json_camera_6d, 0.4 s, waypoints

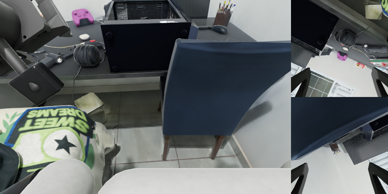R 311 -111 252, -1 -16 99, -88 -48 -8, 89. L -186 -99 274, 1 -9 100, -85 53 6, 89. Base. Camera 400, 0 -70 -72
{"right": {"position": [0.311, -0.111, 0.252], "rotation": [-0.482, 0.866, 0.133, -0.876, -0.475, -0.083], "gripper": 0.089}, "left": {"position": [-0.186, -0.099, 0.274], "rotation": [0.529, 0.846, 0.073, -0.849, 0.525, 0.061], "gripper": 0.089}, "base": [0.000, 0.000, 0.000]}

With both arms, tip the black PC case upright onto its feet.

{"right": {"position": [0.311, -0.111, 0.252], "rotation": [-0.482, 0.866, 0.133, -0.876, -0.475, -0.083], "gripper": 0.089}, "left": {"position": [-0.186, -0.099, 0.274], "rotation": [0.529, 0.846, 0.073, -0.849, 0.525, 0.061], "gripper": 0.089}, "base": [0.020, -0.001, 0.004]}
